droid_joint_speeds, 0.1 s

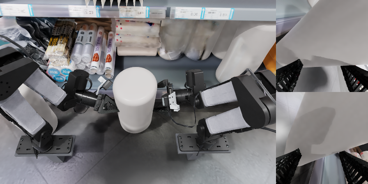R joints 14 72 8 22 -65 -88, 166 -110 88, 9 95 -29, 67 16 73, 94. L joints -36 90 13 42 58 -24, 130 34 80, -16 -94 -29, -61 -14 78, 94. Camera -252 -15 721, 58 -5 -81, -3 -100 4

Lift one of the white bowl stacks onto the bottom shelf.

[-0.24, -0.58, 0.24, -0.86, -0.09, -0.11, 0.00, -0.04, -0.37, 0.35, -0.62, -0.01, -0.03, 0.00]
